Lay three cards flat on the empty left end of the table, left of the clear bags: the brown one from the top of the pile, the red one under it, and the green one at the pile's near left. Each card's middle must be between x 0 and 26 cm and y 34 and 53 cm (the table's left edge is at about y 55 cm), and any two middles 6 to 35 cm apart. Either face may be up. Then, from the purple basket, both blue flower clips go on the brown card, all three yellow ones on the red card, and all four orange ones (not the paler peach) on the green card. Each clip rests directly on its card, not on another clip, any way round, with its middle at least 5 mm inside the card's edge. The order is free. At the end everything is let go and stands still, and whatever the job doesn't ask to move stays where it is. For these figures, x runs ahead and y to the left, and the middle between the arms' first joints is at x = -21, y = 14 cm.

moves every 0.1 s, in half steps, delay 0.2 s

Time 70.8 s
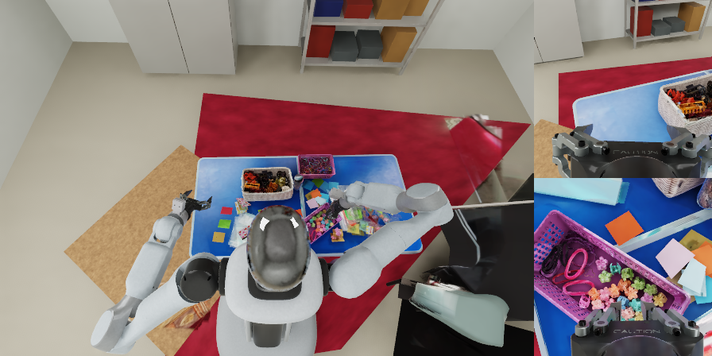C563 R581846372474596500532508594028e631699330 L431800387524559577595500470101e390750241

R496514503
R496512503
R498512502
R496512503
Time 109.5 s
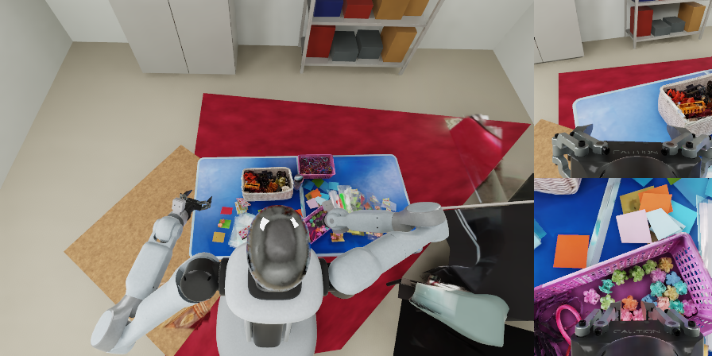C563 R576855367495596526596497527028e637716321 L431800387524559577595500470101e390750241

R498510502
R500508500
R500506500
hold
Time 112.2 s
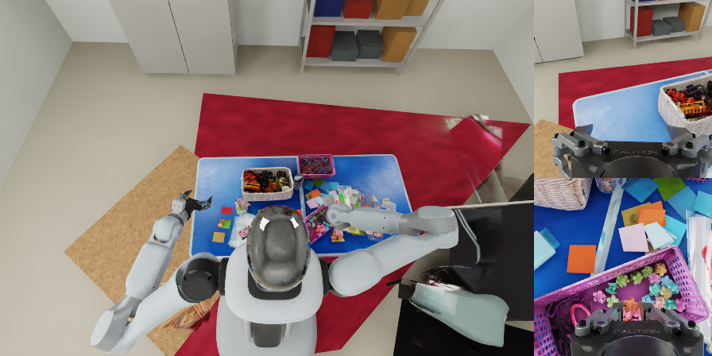C563 R570837368495596526596497529023e640710316 L431800387524559577595500470101e390750241

R455496496500492502490
R439500500500492502490
R425500498500488502490
R425500496500486502490
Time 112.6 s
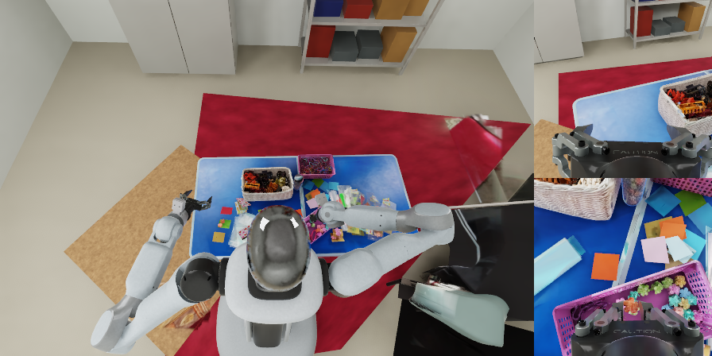C563 R559836367492596526594498534023e636712322 L431800387524559577595500470101e390750241

R427500496500488502490
R427502496500488502490
R427504496500488502490e465532541
R429504499500490502490e465536539
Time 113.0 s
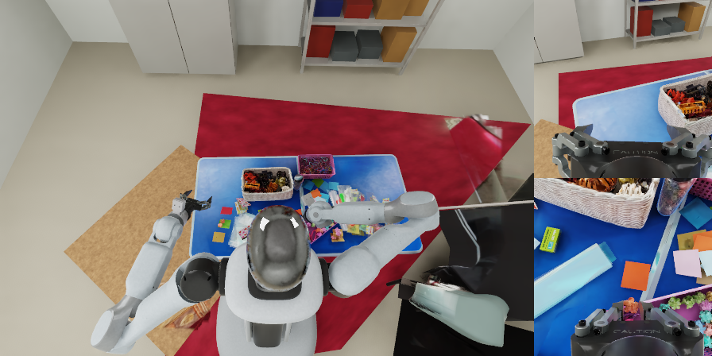C563 R546836367489596525591499542023e630715332 L431800387524559577595500470101e390750241

R429506497500490502490
R429506499502490502490
R429508499500492502490
R429508499500492500490
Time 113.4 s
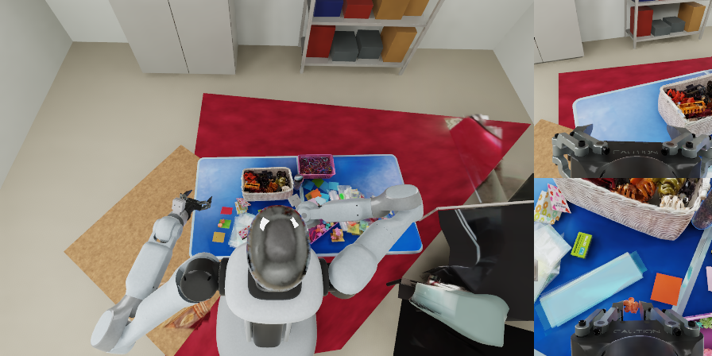C563 R531837366486596525587500549023e621720341 L431800387524559577595500470101e390750241

R430508501502492500490e454538532
R429508499500490502490e455540526
R431510499500490502490
R430508503502492502490
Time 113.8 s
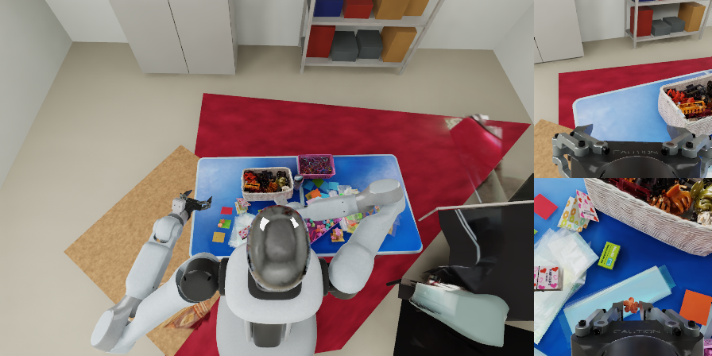C563 R515839365484596524584500555023e609727349 L431800387524559577595500470101e390750241

R429510499500492502490
R429510499500490502490
R432510501500492500490
R432510501500492500490e446532515
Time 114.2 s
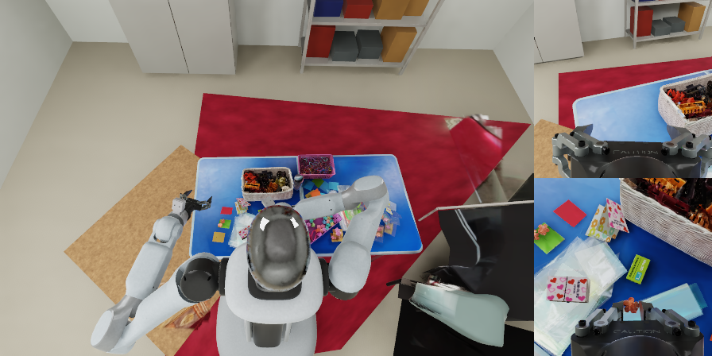C563 R502841365481595524580501560023e599732354 L431800387524559577595500470101e390750241

R430508501500492502490e447534511
R432510501500494502490
R430508501502492500490
R432510501502492500490
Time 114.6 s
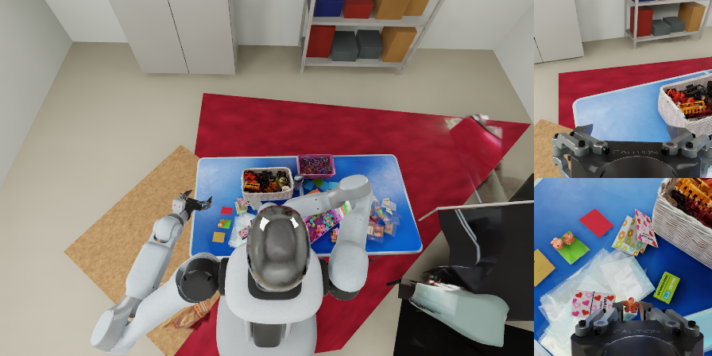C563 R487842364479595522577502564023e588737357 L431800387524559577595500470101e390750241

R429510499500492502490
R431510499500490502490
R430510501500488502490e445526499
R432510501502488502490e447526497
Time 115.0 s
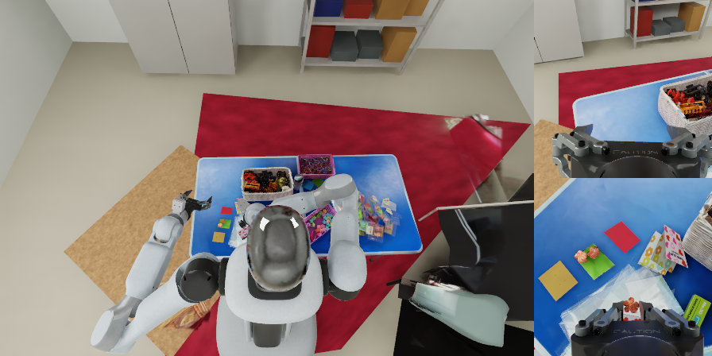C563 R471844363476595521571502571023e574741359 L431800387524559577595500470101e390750241

R460506501
R466506501500494500490
R460508501500494500490
R455506498500494502490
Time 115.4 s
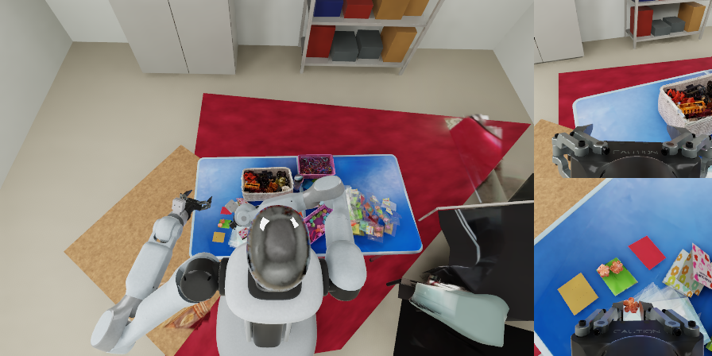C563 R461846363475595520567502575023e566743360 L431800387524559577595500470101e390750241

R476504501
R485510506502498500490
R484516504
R486518500
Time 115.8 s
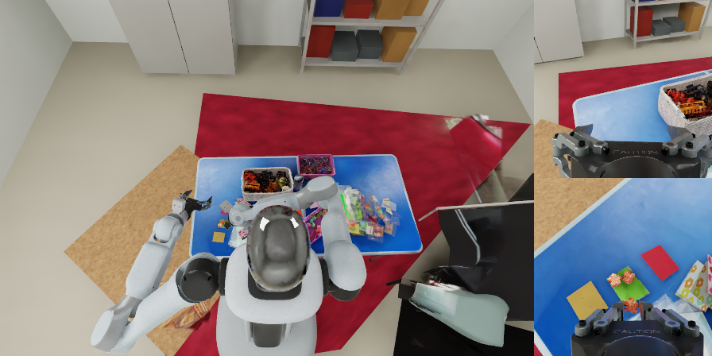C563 R456847363473594520565502576023e562744359 L431800387524559577595500470101e390750241

R492516503500498498490
R492512503
R494510503
R492510501
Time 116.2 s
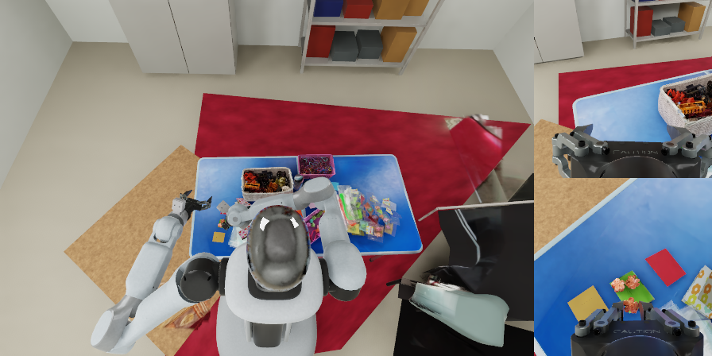C563 R453849363473594519564502577023e559746358 L431800387524559577595500470101e390750241

R490508501
R492508501
R494506501e499506496
hold
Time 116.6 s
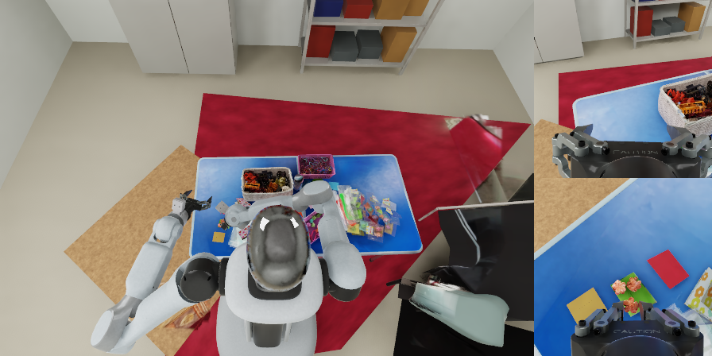C563 R452851363474595519564502577023e559750357 L431800387524559577595500470101e390750241

Re499492504
Re499490506
Re499490506
R500504502
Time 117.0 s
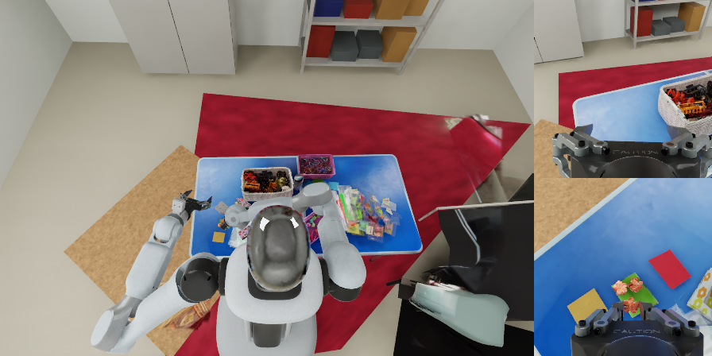C563 R452852363474595519564502577023e559752356 L431800387524559577595500470101e390750241

R500508502
R500512500
R500510498
R500508498e500500500
R498508500e500500500
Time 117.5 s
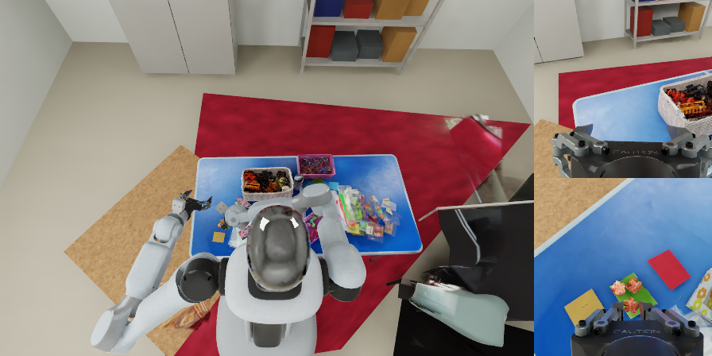C563 R452853364474595520564502577023e558753355 L431800387524559577595500470101e390750241

R498510500
R500510498e500500500
R500510498e500498500
R500510500
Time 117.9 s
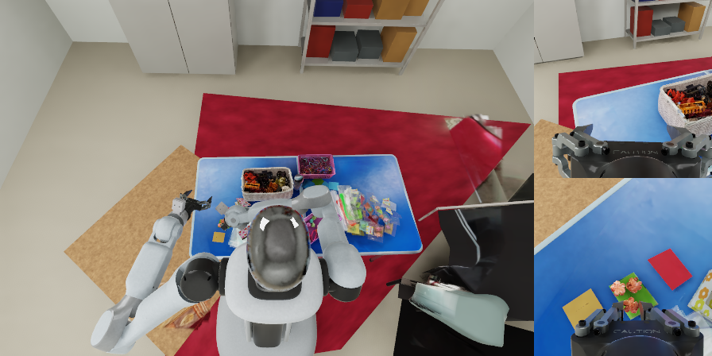C563 R452855364474594520564502577023e559755354 L431800387524559577595500470101e390750241

R500510498e500500500
R500508500
R500508498e500500500
R500510498
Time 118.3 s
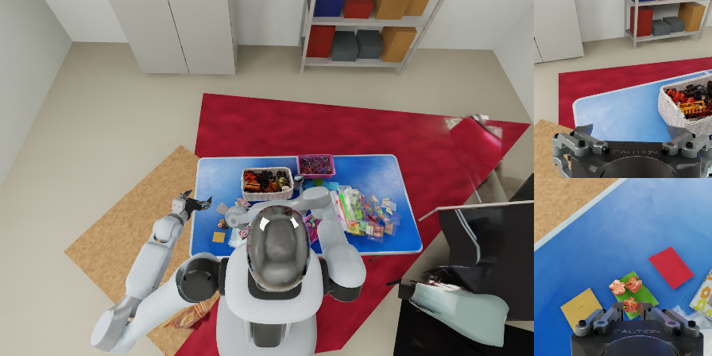C563 R452857364474594520564502577023e559756353 L431800387524559577595500470101e390750241

R500510498
R500510500
R500500500
R500500500
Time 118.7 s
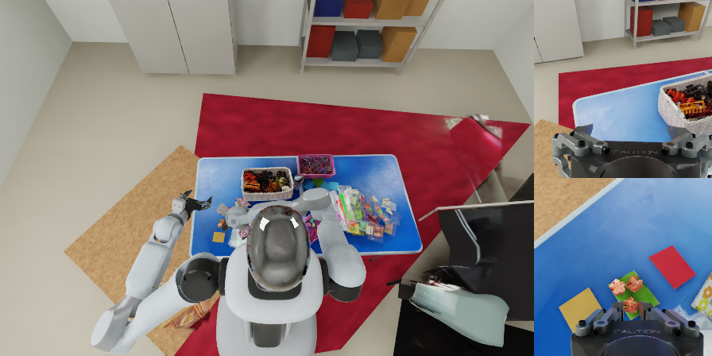C563 R451858364473594520564502577023e558757352 L431800387524559577595500470101e390750241

hold
hold
hold
hold
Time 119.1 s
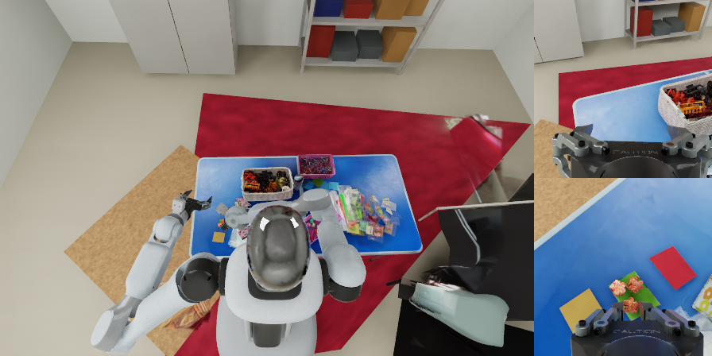C563 R451858364474594519564502577023e558758352 L431800387524559577595500470101e390750241

R500500500500500500514
R500500500500500500505
hold
hold
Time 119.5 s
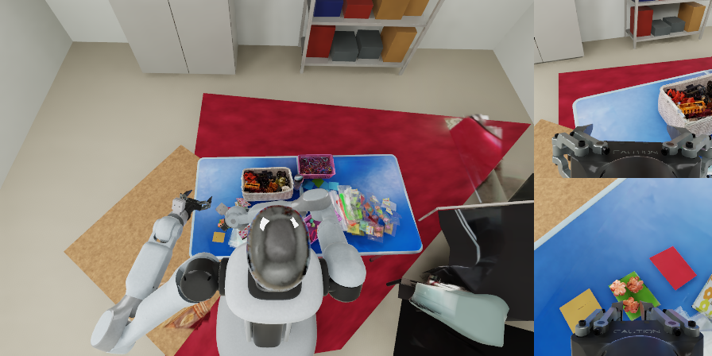C563 R451858364474594519564502577029e558758352 L431800387524559577595500470101e390750241

hold
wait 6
R517460492
R532418484
R545414488502500502500
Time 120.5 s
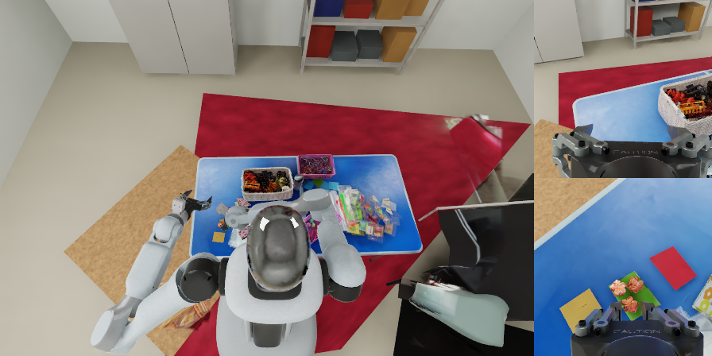C563 R454854363475595519565502576028e562755353 L431800387524559577595500470101e390750241

R555432491502502500500e554442527
R563452492500504498500e550438526
R560454498502502498500
R564466494500504498500
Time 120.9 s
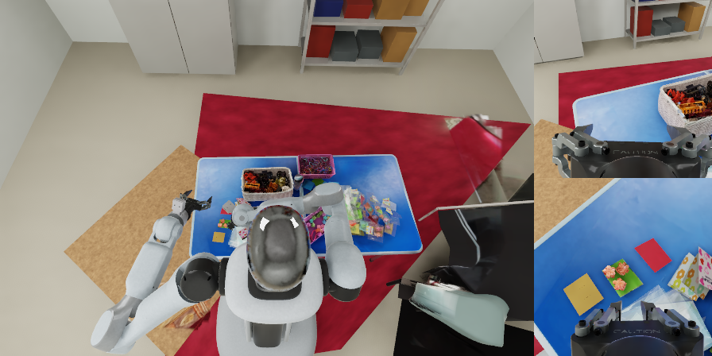C563 R464841362475595521566501575028e572749356 L431800387524559577595500470101e390750241

R564468494500504498500
R564472494500504498500e549450508
R564476494502504498500e547444508
R572484492501502496500
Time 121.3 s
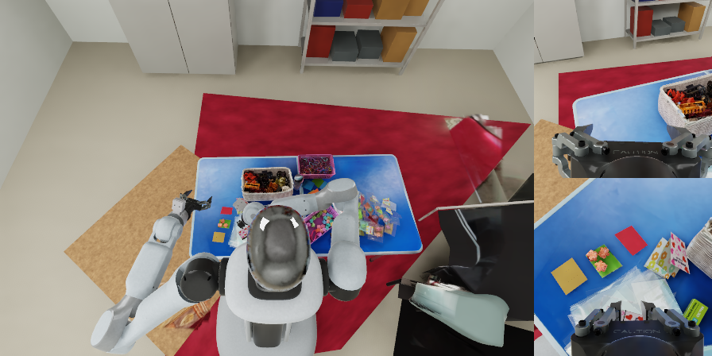C563 R479835361478595522569499572028e584741357 L431800387524559577595500470101e390750241

R573492488500504498500
R571496491500504498500
R571500489500504498500e551464489
R571502489500504498500e549460487
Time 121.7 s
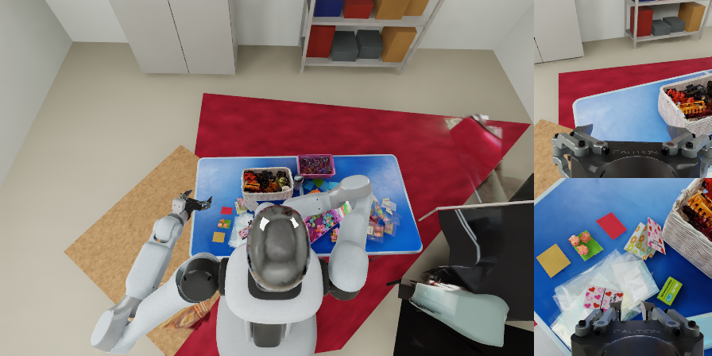C563 R492834361481595523571498570028e594734356 L431800387524559577595500470101e390750241

R573502490501502496500
R571504489499504496500
R569504487
R571504491500504498500
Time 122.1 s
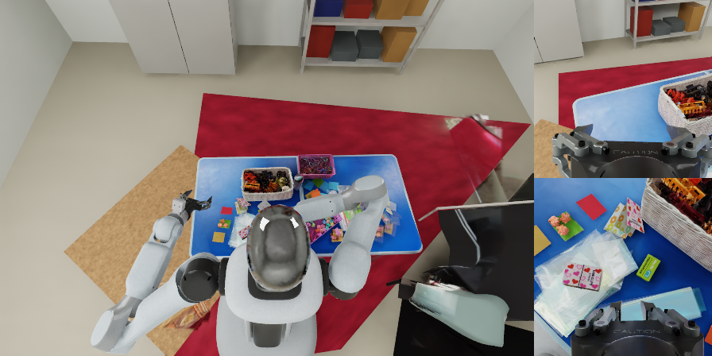C563 R507834359483596524573496568028e605729351 L431800387524559577595500470101e390750241

R573504488
R571504487500504498500e548466469
R571504489e544464468
R571502491500504498500
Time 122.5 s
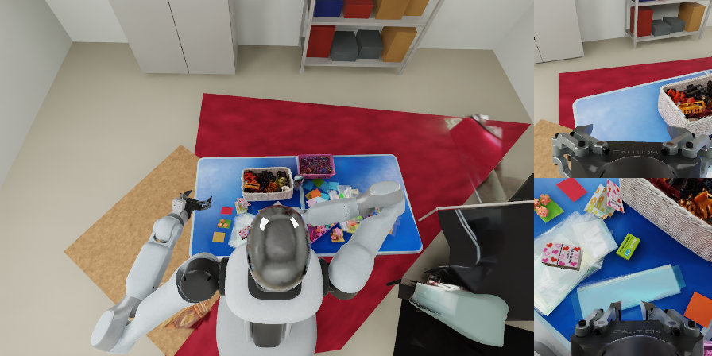C563 R522836358485596524575495566028e616725344 L431800387524559577595500470101e390750241

R573502490499506496500
R571502487
R569502487500504498500
R573502488499506496500
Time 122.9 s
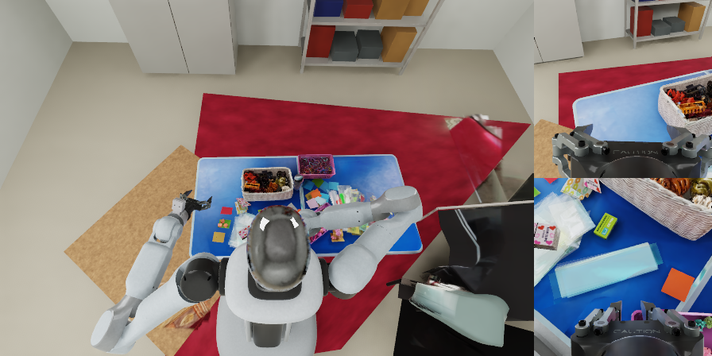C563 R538836356488596525577493563028e627719334 L431800387524559577595500470101e390750241

R569502489499504496500e538470453
R569500489500506498500e536468449
R571500491500506498500
R571500491500506498500
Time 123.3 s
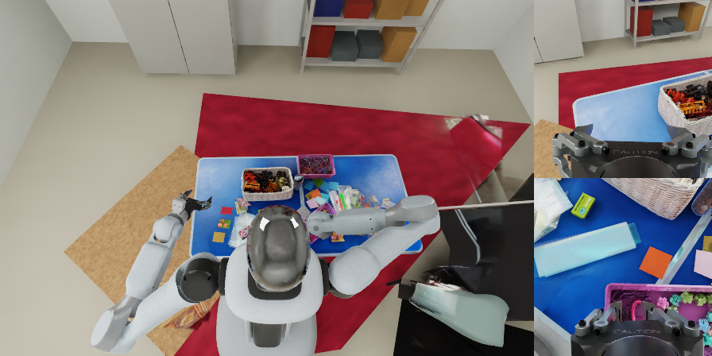C563 R551837355491596526579491561028e635715324 L431800387524559577595500470101e390750241

R569498489499506496500
R569504491499506496500
R566508493500506498500
R544506496
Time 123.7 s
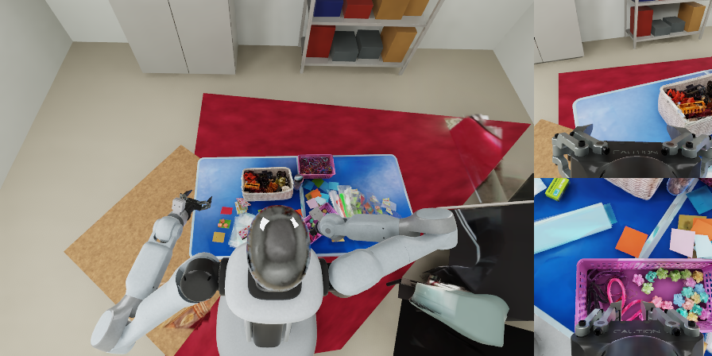C563 R567837353494596526581489558028e641711311 L431800387524559577595500470101e390750241

R525522503
R517536508e492496527
R523542503e488496532
R515520504
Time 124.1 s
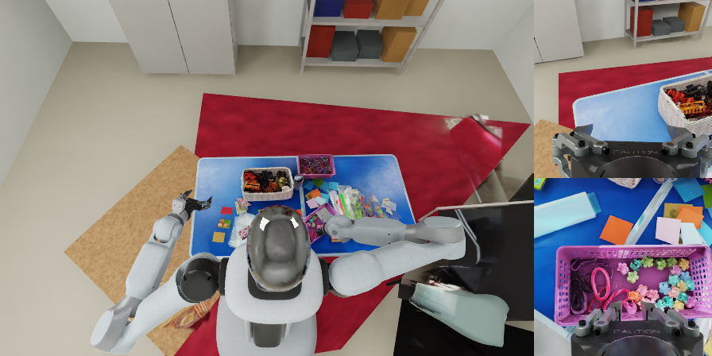C563 R572841353494596526582489556028e643711308 L431800387524559577595500470101e390750241

R505516505
R499520506
R501524504
R498518502
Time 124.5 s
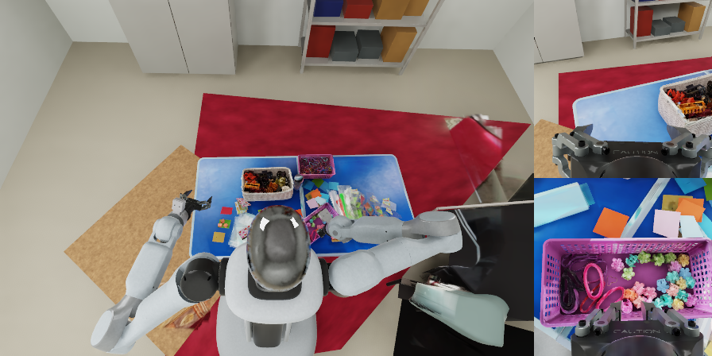C563 R574846355495596526582489557028e641711312 L431800387524559577595500470101e390750241

R498514502
R498512502e489498524
R499512504e489496524
R500510502
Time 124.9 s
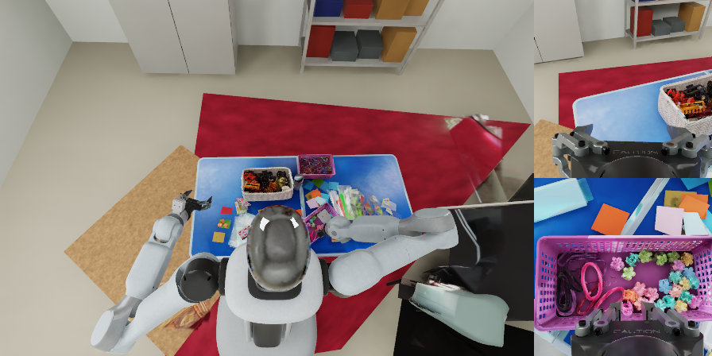C563 R574849355495596526582489556028e640712315 L431800387524559577595500470101e390750241

R500510502
R500510498
R500506498
hold
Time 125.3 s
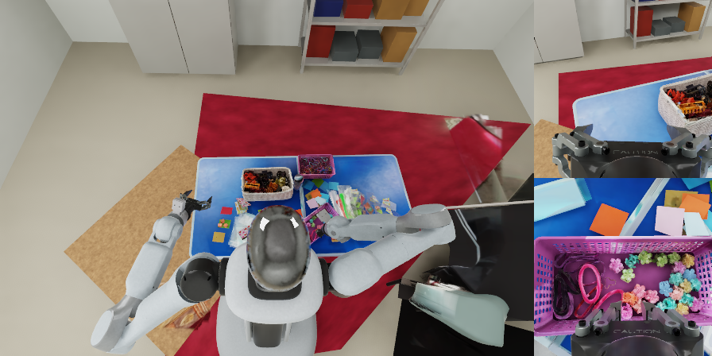C563 R574851356495596526582489557028e639712318 L431800387524559577595500470101e390750241

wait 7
R500504500
R498508502
R501510504
R501506504
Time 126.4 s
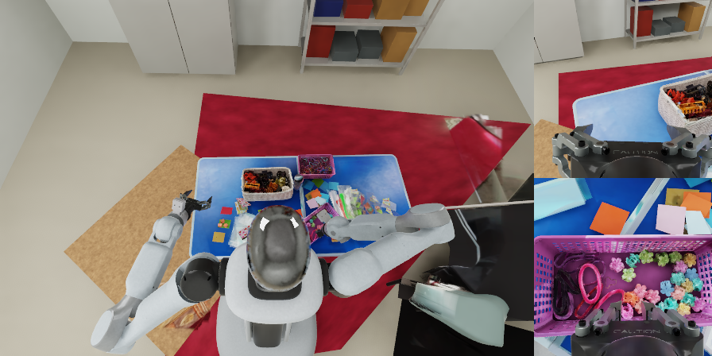C563 R574852356495596526582489557028e638712319 L431800387524559577595500470101e390750241

R501506504
R499508506
R499510506
R499506506
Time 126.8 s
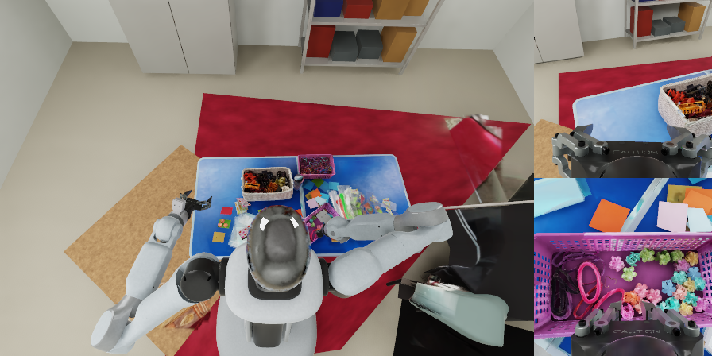C563 R574854356495597526582489557028e637713320 L431800387524559577595500470101e390750241

R501506504
R500510502
R502512500
R500500500
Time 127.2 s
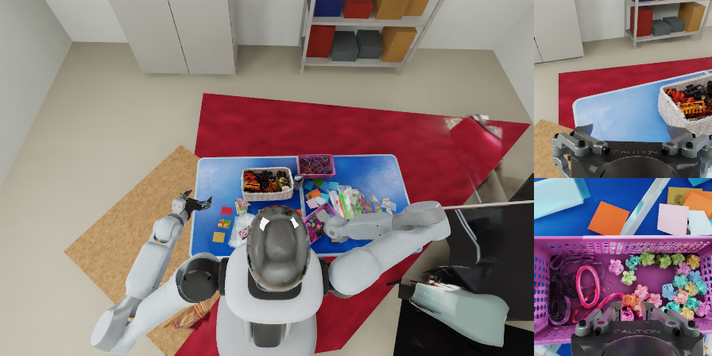C563 R573855358495596527582489557027e637714321 L431800387524559577595500470101e390750241

R500500500500500500500
hold
hold
hold
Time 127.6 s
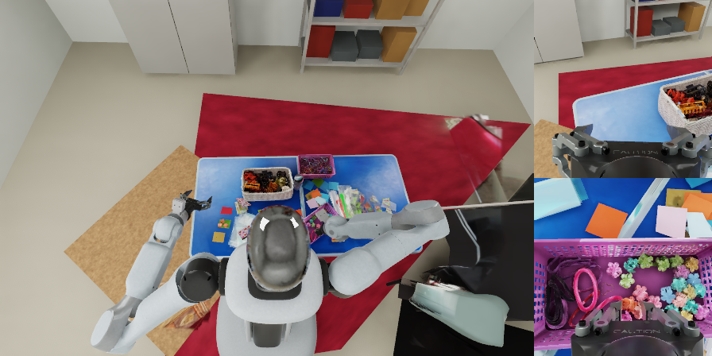C563 R573855359495596527582489556027e636714322 L431800387524559577595500470101e390750241

hold
R502504498
R501508496
R501510494
R501510496
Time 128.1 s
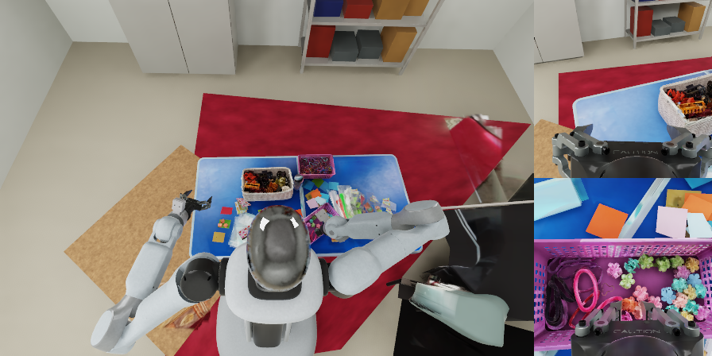C563 R573856358495596527582489556028e636714322 L431800387524559577595500470101e390750241

R500506500
hold
hold
hold
